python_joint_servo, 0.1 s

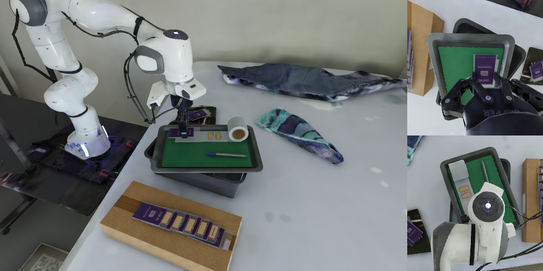R joints 4 -7 -9 -126 -2 122 -24, 519 -42 168, 2 -1 -100, -34 94 -2, 56. Camera 805 -671 714, -25 73 -64, 95 32 0
arm.servo_j([0.078, -0.115, -0.151, -2.201, -0.030, 2.132, -0.424])
arm.gripper.move(0.056)

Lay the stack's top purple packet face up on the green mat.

arm.servo_j([0.045, -0.036, -0.196, -2.105, 0.003, 2.090, -0.521])
arm.gripper.move(0.040)
